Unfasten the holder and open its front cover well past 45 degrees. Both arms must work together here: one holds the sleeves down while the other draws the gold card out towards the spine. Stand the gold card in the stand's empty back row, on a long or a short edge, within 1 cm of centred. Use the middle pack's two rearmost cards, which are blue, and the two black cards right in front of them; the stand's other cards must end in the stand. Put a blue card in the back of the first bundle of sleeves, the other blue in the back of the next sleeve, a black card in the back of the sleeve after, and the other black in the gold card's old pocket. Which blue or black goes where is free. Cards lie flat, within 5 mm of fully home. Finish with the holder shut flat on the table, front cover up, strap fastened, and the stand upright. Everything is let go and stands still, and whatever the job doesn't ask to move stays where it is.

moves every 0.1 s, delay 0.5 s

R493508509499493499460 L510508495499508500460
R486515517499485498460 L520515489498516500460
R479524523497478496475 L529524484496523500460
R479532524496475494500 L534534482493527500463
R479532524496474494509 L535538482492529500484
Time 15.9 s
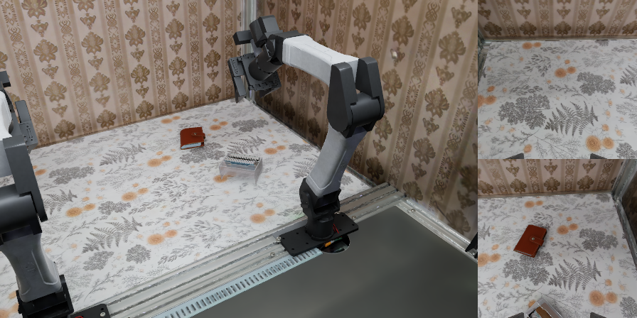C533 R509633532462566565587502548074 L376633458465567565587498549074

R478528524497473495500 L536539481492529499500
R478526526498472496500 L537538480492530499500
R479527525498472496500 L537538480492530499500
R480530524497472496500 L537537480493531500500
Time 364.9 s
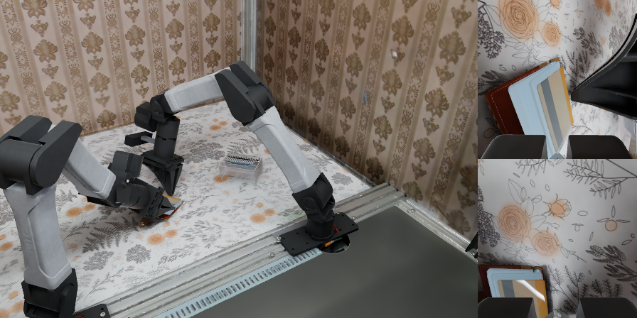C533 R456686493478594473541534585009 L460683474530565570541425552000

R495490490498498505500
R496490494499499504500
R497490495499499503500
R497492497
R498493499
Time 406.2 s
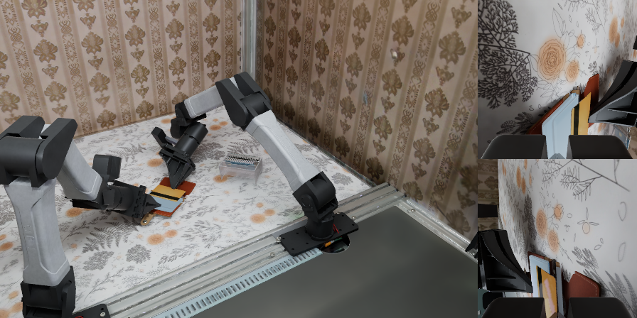C533 R457685497449548429522587543000 L450684478532563571525422558000

R499499502 L499507495
R500499502 L499507495
R500499502 L499507495
L499507495
L499507495
L499507495
L499507495
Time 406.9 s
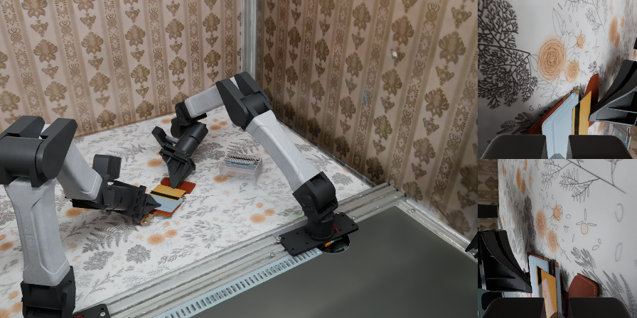C533 R457685497448548429521587544000 L450684478532563571525422558000

R501498503 L499507495
R502498504 L499507495
R502498506 L499507495
R502498508 L499507495
R502498509 L499507495
R501498507 L499507495
R501500505 L499507495
R501501505497499499500 L499507495
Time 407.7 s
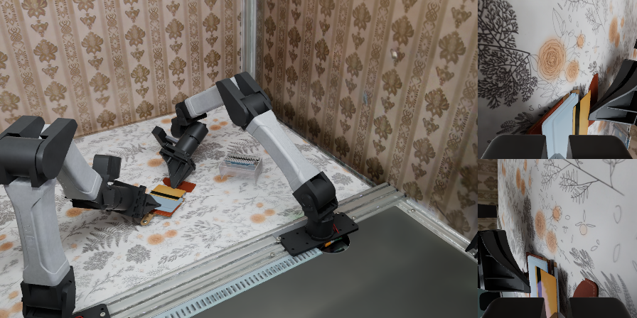C533 R457685498448548429521587545000 L450684478532563571525422558000

R502503506496499499500 L499507495
R502506506497500499500 L499507495
R502505504498500499500 L499507495
R501500503499500498500 L499507495
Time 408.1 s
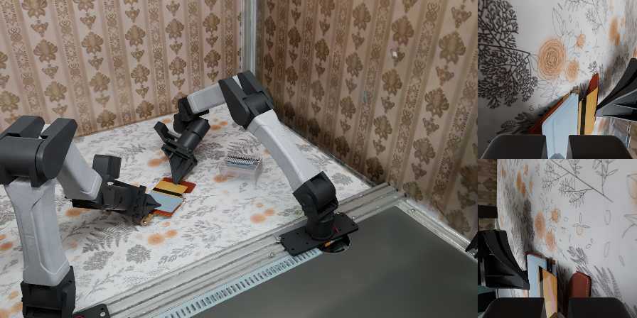C533 R458684501448550431520586548000 L450684478532563571525422558000

R500498502500500497500 L499507495
R500497502501500497500 L499507495
R501493501502500496500 L499507495
R501487501504501495500 L499507495
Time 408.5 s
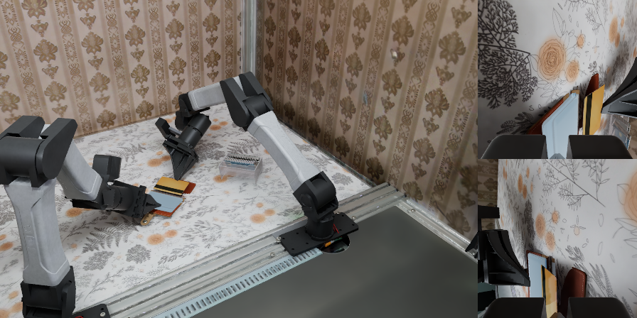C533 R459683504448550431519586548000 L450684478532563571525422558000

R500480502506501495500 L499507495
R499474502507501496500 L499507495
R497469501511501496500 L499507495
R496467500513501495500 L499507495
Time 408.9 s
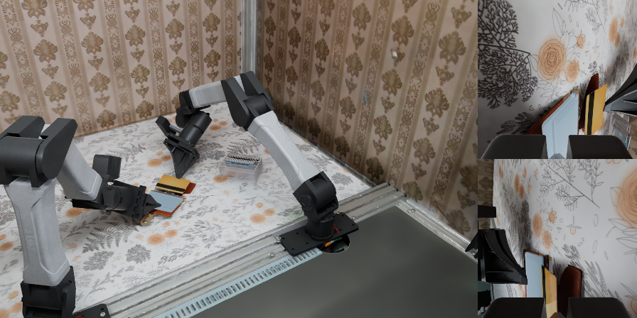C533 R460683506449554433520584551000 L450684478532563571525422558000

R496467498514501494500 L499507495
R497470494514501492500 L499507495
R496480491509500493500 L499507495
R497488490504501495500 L499507495
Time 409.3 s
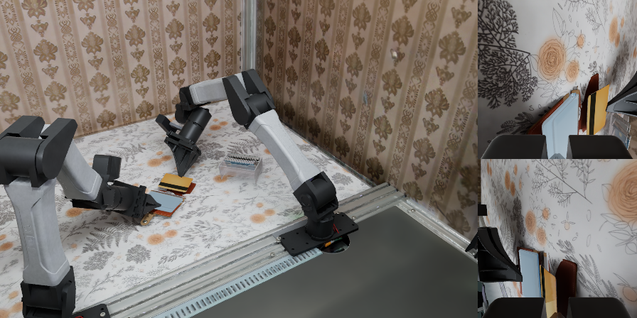C533 R462681508452561436525579556000 L450684478532563571525422558000

R498493491500501497500 L499507495
R498494491 L499507495
R498493490 L499507495
R497492489 L499507495
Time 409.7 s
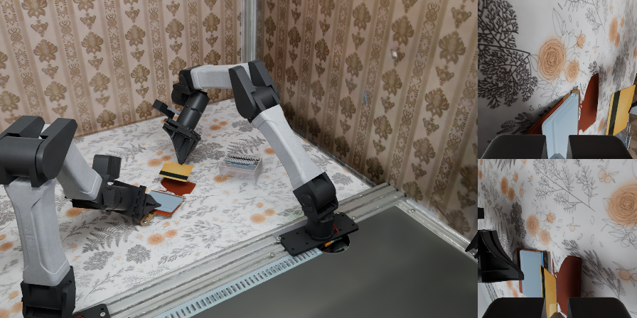C533 R462673510455572448528567568000 L450684478532563571525422558000

R497492490 L499507495
R497493492 L499507495
R498495495 L499507495
R499498497 L499507495
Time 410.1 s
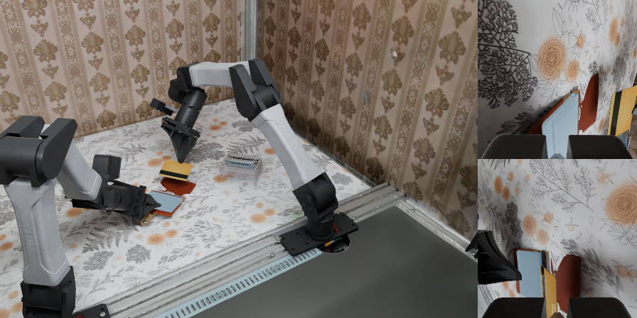C533 R462672511457575451531564571000 L450684478532563571525422558000

L499507495
L499507495
L499507495
L499507495
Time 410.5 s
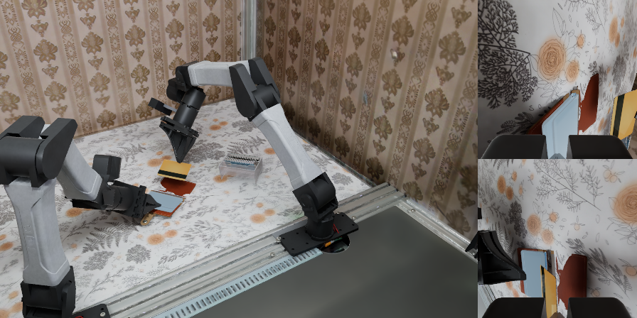C533 R461671509457576450531564570000 L450684478532563571525422558000

L499507495
L499507495
L499507495
R506491500507499498500 L499507495
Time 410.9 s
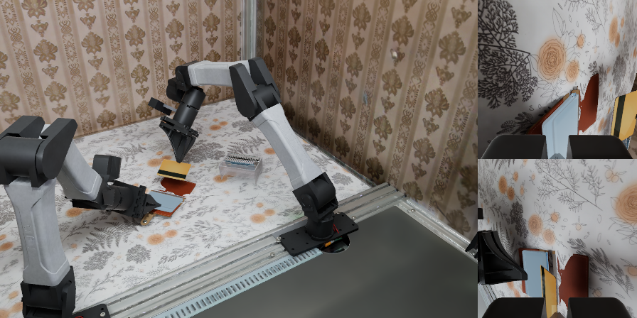C533 R461671508457575450531564570000 L450684478532563571525422558000

R512482499514499495500 L499507495
R516473500520499493500 L499507495
R516469503524499493500 L499507495
R518475506526499492500 L499507495
R520483507525500490500 L499507495
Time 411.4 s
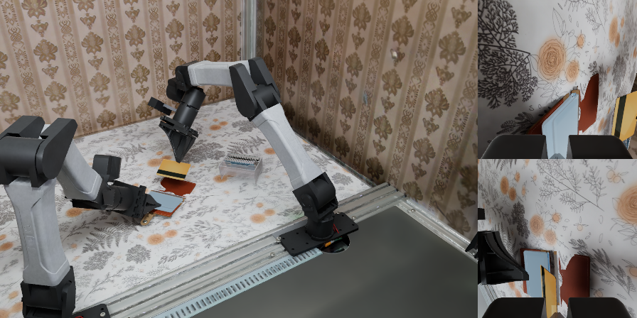C533 R461670508457575450531565570000 L450684478532563571525422558000

R522491508525501488500 L499507495
R522495509525501488500 L499507495
R523498509526501488500 L499507495
R523499510526501489500 L499507495
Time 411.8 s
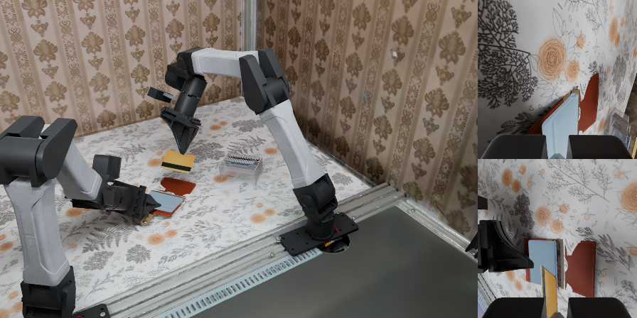C533 R464662505460582459531554578000 L450684478532563571525422558000

R523499510527502489500 L499507495
R523498510527502489500 L499507495
R523498510527502489500 L499507495
R524497511527502489500 L499507495
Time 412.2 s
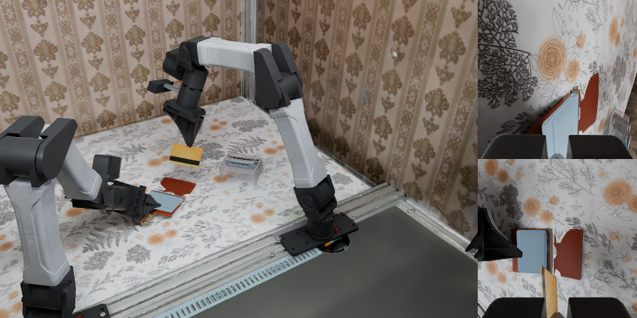C533 R470655504467593482532529590000 L450684478532563571525422558000

R524496511527503489500 L499507495
R524495511527503489500 L499507495
R522494511527502490500 L499507495
R522493511527502490500 L499507495
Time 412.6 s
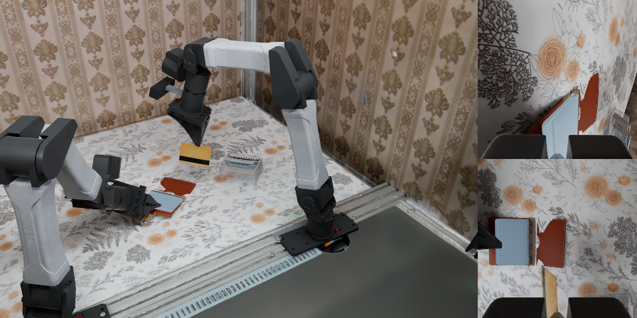C533 R475654503473596502531507595000 L450684478532563571525422558000

R523494511527503490500 L499507495
R524494511528503490500 L499507495
R525496510525503491500 L499507495
R526497509522503492500 L499507495
